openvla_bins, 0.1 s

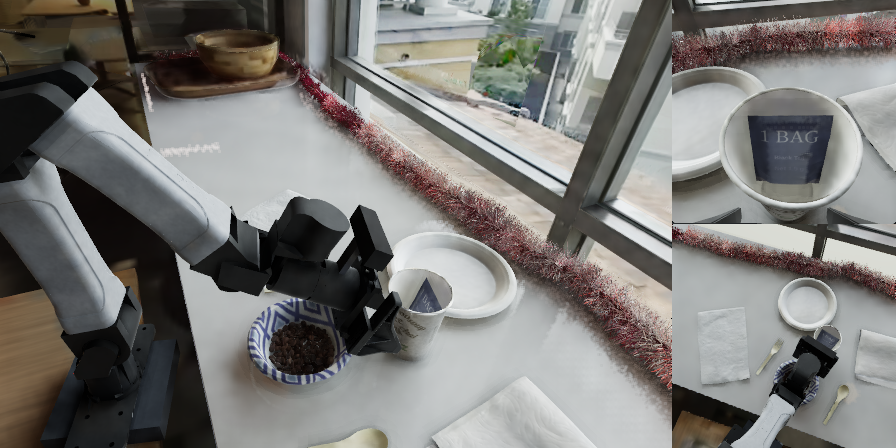R 71 147 602, 86 32 40, 15 58 -80, 74. Camera 507, 4 -82 -58

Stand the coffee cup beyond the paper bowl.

121 118 119 128 128 128 255
